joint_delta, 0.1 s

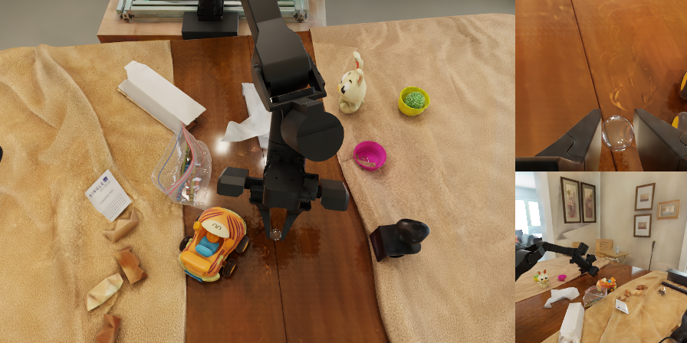R joints 19 140 120 -27 19 20, 612 155 73, 71 -9 -70, -14 -99 0, 15. Camera 769 127 586, -45 0 -89, -1 100 0

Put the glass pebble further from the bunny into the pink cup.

R500499499501500500496
